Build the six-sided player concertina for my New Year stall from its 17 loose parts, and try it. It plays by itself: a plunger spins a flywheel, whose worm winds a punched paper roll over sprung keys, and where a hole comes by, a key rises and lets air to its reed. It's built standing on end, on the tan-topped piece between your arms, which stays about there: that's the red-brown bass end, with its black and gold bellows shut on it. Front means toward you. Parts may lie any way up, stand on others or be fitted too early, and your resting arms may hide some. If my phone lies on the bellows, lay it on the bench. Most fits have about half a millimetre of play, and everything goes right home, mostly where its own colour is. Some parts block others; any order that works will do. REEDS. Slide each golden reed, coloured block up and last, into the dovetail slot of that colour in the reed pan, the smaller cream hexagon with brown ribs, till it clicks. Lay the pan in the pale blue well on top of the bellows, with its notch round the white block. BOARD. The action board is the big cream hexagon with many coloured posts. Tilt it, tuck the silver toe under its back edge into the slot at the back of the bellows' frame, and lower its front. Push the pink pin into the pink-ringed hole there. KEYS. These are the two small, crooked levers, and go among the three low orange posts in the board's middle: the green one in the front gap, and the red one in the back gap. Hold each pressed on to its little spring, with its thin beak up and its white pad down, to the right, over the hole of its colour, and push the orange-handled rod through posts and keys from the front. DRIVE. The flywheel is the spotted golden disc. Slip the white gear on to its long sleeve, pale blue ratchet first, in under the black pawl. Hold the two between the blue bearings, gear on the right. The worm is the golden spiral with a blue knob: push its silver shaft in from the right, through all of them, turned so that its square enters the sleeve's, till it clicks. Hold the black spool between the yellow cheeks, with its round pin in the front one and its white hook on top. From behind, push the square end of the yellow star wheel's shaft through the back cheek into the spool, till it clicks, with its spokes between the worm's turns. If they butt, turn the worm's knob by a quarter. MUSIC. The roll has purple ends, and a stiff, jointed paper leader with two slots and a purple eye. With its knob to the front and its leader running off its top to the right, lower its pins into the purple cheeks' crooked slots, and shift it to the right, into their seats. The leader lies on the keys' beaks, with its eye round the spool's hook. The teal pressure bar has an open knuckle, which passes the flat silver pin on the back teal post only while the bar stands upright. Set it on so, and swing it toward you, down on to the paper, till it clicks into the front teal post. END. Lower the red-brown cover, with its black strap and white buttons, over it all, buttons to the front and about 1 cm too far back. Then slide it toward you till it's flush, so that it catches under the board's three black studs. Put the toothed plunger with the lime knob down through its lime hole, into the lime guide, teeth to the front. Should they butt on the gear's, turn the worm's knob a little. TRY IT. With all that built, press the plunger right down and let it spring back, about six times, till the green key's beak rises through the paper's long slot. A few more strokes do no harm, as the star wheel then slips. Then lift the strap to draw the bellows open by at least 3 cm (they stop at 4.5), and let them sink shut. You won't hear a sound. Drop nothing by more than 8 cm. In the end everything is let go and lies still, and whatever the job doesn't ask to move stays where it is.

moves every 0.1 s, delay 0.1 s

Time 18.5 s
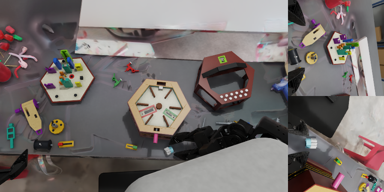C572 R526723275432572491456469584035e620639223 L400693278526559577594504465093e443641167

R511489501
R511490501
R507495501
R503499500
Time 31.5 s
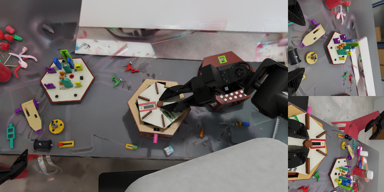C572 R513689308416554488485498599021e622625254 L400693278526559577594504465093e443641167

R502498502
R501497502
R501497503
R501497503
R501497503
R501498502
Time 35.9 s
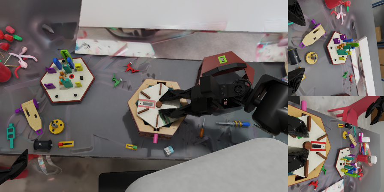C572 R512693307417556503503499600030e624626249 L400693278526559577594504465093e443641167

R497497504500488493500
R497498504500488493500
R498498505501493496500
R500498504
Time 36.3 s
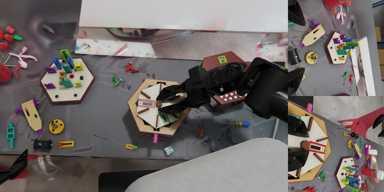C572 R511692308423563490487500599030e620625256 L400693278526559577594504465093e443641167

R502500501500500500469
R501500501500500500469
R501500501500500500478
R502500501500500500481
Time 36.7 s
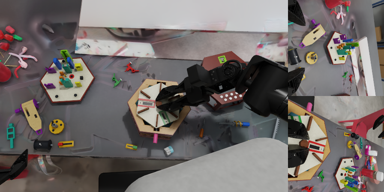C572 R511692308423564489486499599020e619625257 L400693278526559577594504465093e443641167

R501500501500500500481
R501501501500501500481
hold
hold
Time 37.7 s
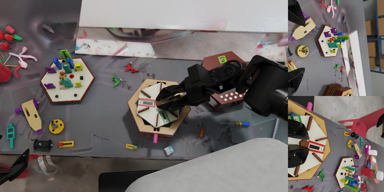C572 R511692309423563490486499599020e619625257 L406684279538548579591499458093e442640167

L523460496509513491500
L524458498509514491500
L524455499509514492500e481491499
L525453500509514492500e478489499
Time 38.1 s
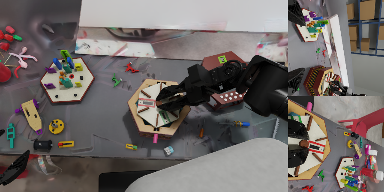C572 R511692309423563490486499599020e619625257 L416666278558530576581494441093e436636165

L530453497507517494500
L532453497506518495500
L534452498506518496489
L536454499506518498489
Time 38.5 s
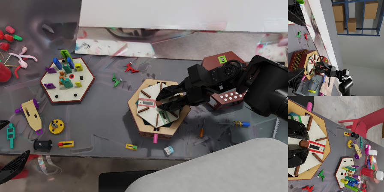C572 R511692309423563490486499599020e619625257 L429647278576516563564494424092e428633166

L542460499505519500485
L547466498504519502489
L546479497503516503488
L542488497503513503491
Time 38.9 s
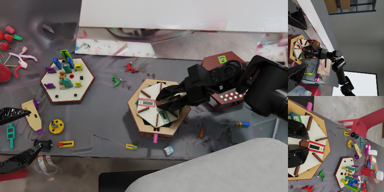C572 R511692309423563490486499599020e619625257 L445633278589513543543499410077e420632170

L539493498502512503494e484494510
L526496499501508503500e486493508
L526498497501508504493
L533500497501509505493
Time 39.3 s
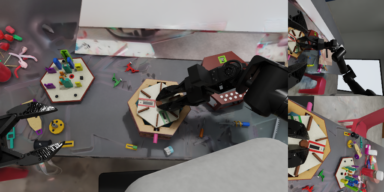C572 R511692309423563490486499599020e619625257 L458630278594517531530503405069e414630174

L539500497501511506495
L526500497500508504500
L526503497501507505493
L532506498501508508493
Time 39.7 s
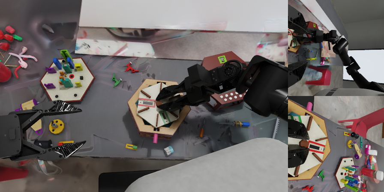C572 R511692309423563490486499599020e619625257 L470630277595523520519506402063e409628180

L538506496501510509494
L525504497501507506500
L522511497501507506493
L525520498501507509493
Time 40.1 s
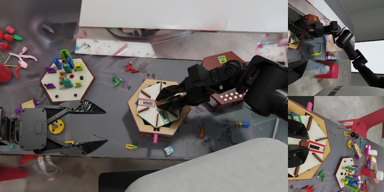C572 R511692309423563490486499599020e619625257 L481633277594532511509508401057e403626188

L529522496500509511494
L521528496500508511491
L512534497501508512493
L509537497501507512495
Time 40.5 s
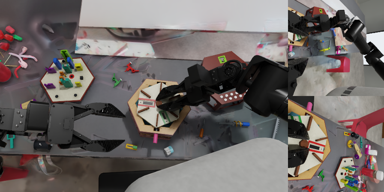C572 R511692309423563490486499599020e619625257 L490643277589546502497509400048e396622199

L505537499501506512492
L503538498501505512493
L501537499501504512494
L501536498500504513492
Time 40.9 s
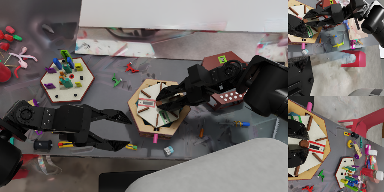C572 R511692309423563490486499599020e619625257 L492658277580560496488509401040e393619208

L500537499501504514493
L501534498501504512495
L501534497501503512494
L501536498501502513500
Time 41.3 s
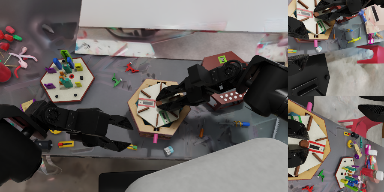C572 R511692309423563490486499599020e619625257 L491672277566575494482507402033e394620215

L503532497501502512500
L504532497501502512500
L502535497501501513500
L502532496500501512500
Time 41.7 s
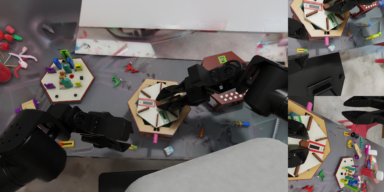C572 R511692309423563490486499599020e619625257 L491686277551586494480506402030e399626222

L502533496500501512500
L502533498501501513500
L503531496501501512500
L503518497501501506500
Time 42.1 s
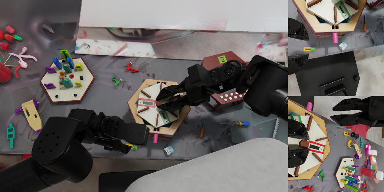C572 R511692309423563490486499599020e619625257 L490699277534594495479503402030e405632228

L501515497500500505500
L499516501501499506500
L501516499500500506500
L501513499500500505500
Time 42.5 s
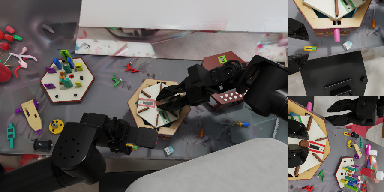C572 R511692309423563490486499599020e619625257 L491706277526596496479502402030e410635232

L500510500501500504500
L500508499501500503500
L500507499500499503500
L500507500
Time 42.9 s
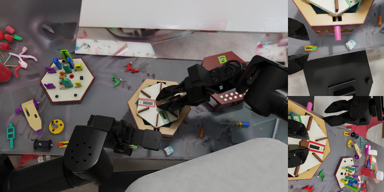C572 R511692309423563490486499599020e619625257 L491709277521598497479501402030e412637234

L500506500500500502500
L499506500501500503500
L500505500
L501503500
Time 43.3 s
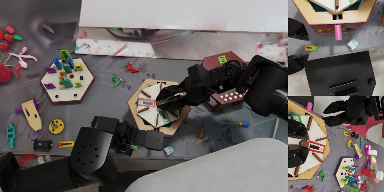C572 R511692309423563490486499599020e619625257 L491712277518598497480501402030e414638235

hold
hold
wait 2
L500512500
L501521499
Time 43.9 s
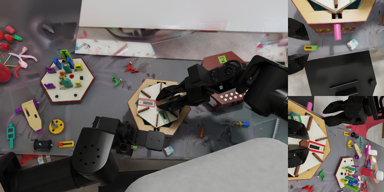C572 R511692309423563490486499599020e619625257 L491713277518598498480501402030e415638235

L501522495
L501516496498500501500
L502513498
L502512498
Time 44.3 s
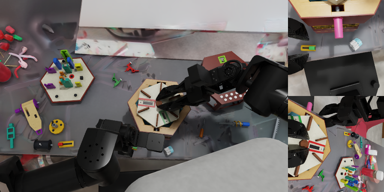C572 R511692309423563490486499599020e619625257 L491720277516599497480501402030e417640233

L502510497
L501508497
L502506498
L501506498
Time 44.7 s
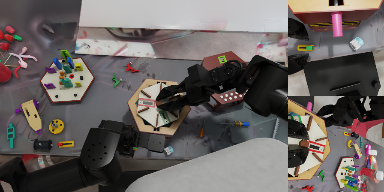C572 R511692309423563490486499599020e619625257 L491724276516599497479500402030e418641233

L502505498
L502505498
L502505498
L501504498499500499471
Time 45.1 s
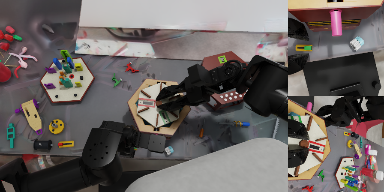C572 R511692309423563490486499599020e619625257 L492726276516599497479500402030e419642232

L501502499499500499471
L500500500500500500480
L499500499500500500492
L500500499500500500492
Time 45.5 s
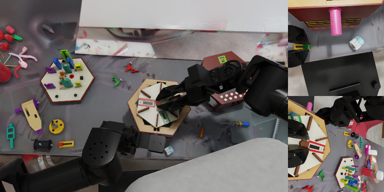C572 R511692309423563490486499599020e619625257 L492726276517599497479500402009e418642233

L500500499500500500492
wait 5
L501485500500502500492
L502471500500504500492
L508460504501511499492
L511457504501517499492
L512456505501520500492
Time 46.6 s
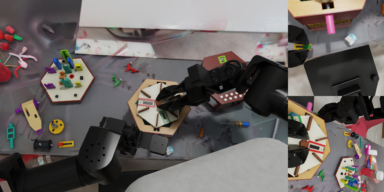C572 R511692309423563490486499599020e619625257 L494715275516598494469499405010e417639236

L512456505501520500492
L514456506502520499492
L515457505501520499492
L520459505501520500492e509480535
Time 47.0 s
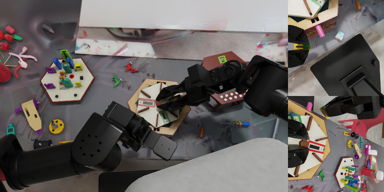C572 R511692309423563490486499599020e619625257 L498698276514598489443499418010e416633246

L525460507501520499492e515477540
L531476506501520499492
L535490507501519500492
L526499504500513501492
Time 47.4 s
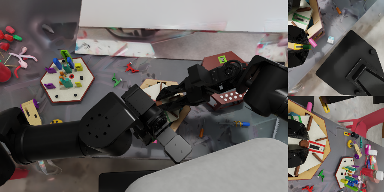C572 R511692309423563490486499599020e619625257 L509686278511598486423500437010e421627259

L522505504500511500492e519487522
L520510502500511500492e517485521
L518510505501510501492
L515509502500508501492
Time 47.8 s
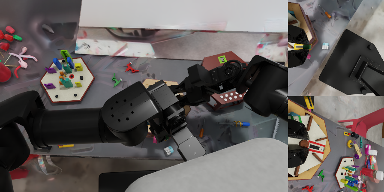C572 R511692309423563490486499599020e619625257 L518688279509598485413501450010e429624266

L509505501499505500492
L505505503499503500492e505489510
L504506505500503500492e505487511
L502506507501503501492
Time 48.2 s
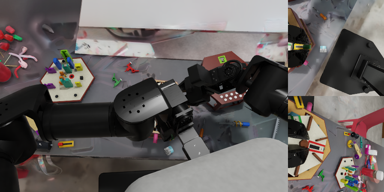C572 R511692309423563490486499599020e619625257 L522691280508598484410501456010e433622269

L502506504
L503505503500502500492
L503504502
L503504502499502500492e504493506
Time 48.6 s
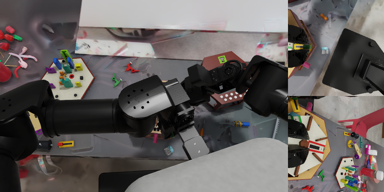C572 R511692309423563490486499599020e619625257 L523693282507598484409500459009e435620271

L503504503e505492507
L501502504500502501492
hold
hold
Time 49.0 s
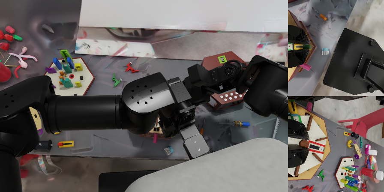C572 R511692309423563490486499599020e619625257 L524695283507598484408500461009e436619273

hold
hold
L500499502500500499492
L499499503
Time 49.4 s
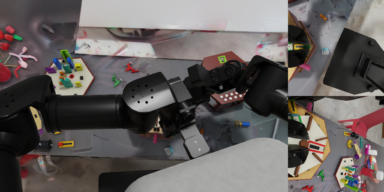C572 R511692309423563490486499599020e619625257 L524695283507598483408500462009e436619273

L499499503
L500499502
L500499502
L500499502
hold
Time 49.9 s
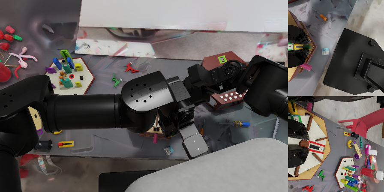C572 R511692309423563490486499599020e619625257 L523694283507598483408500462009e435618273

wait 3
L499500501
L499500503
L499500504
L499500504
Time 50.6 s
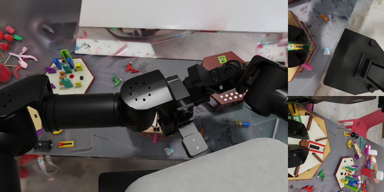C572 R511692309423563490486499599020e619625257 L523694284508598483408501461009e435618273

L499500504
L498500504
L499500503
L499500502
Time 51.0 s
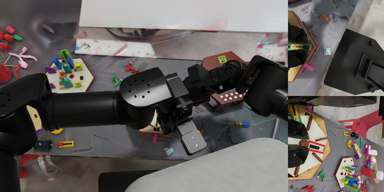C572 R511692309423563490486499599020e619625257 L522694285508598483408501461009e435618273

hold
hold
L499500503
L498500505
L498500506
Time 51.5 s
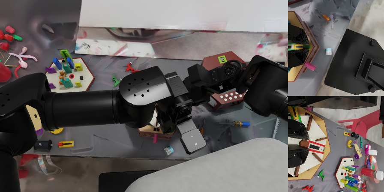C572 R511692309423563490486499599020e619625257 L522694286508598483408501462009e435618273

L498500506
L498500506500500499492
L498500507
L498500506
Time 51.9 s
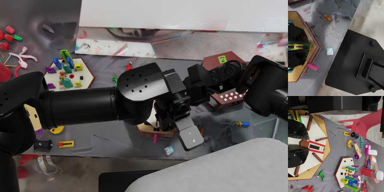C572 R511692309423563490486499599020e619625257 L521694288508598483407501462009e434617273

L499500504500500500514
L500500502500500500507
L500500501501500500505
hold
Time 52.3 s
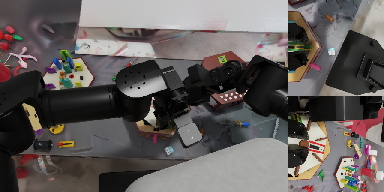C572 R511692309423563490486499599020e619625257 L521694289508598483408501462016e434617273

hold
hold
L499501500507500503500
L499501500514500505500
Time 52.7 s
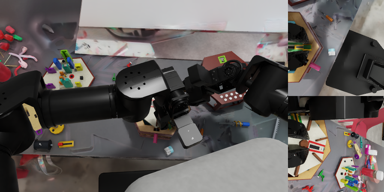C572 R511692309423563490486499599020e619625257 L521694290508599486408501461016e435617273

L502500495516501506500
L502500495516501507500
L502501494516502507500
L501501494516502506500e522494509
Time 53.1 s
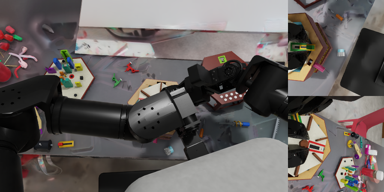C572 R511692309423563490486499599020e619625257 L520694291498600509408501461016e439617275

L501502494516501506500e527492510
L500501496516502507500
L500502495509502505485
L500502496502501502485
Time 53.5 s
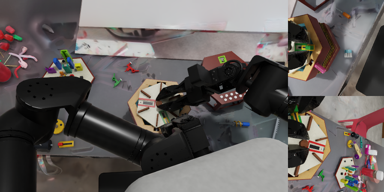C572 R511692309423563490486499599020e619625257 L521694290489595530408501462013e448615278

L500500500500500500491
L500500500500500500492
L500500500500500500492
L500500500500500500492
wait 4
L499500504
L497500508
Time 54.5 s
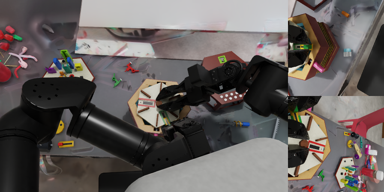C572 R511692309423563490486499599020e619625257 L521695289488594531407501462009e449615278

L496500510
L496500510
L497500508e500491504
L498500505e503490505
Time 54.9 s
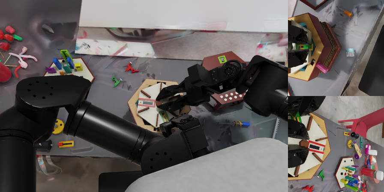C572 R511692309423563490486499599020e619625257 L520695292488594531407501462009e448614279

L498500505
L499500504
L498500505
L498500506
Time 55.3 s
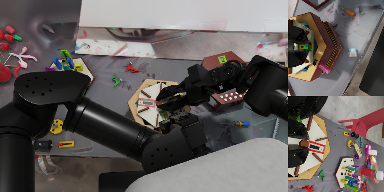C572 R511692309423563490486499599020e619625257 L519695294488594531407501463009e448611280

L498500505
L499500503
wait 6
L500500501500499500514
L500500501500499500506
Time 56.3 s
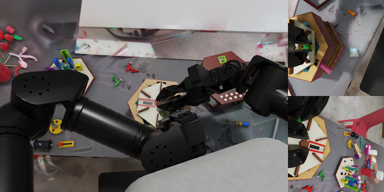C572 R511692309423563490486499599020e619625257 L518695295488594531407501462010e447611280

hold
L501500498
L501500498
L501500498
L500500498
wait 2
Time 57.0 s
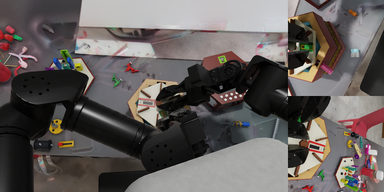C572 R511692309423563490486499599020e619625257 L518695295488594531408501462015e447611280

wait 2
L499484494499499500500
L499468488498499500500
L486475491494496497500
L472491495490492495500
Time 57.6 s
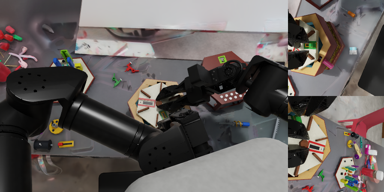C572 R511692309423563490486499599020e619625257 L517688292488595528408500460015e445608280

L471499499491492496500e465490495
L473499497491492496500e466489493
L468497498490491496500
L473499500492492496500
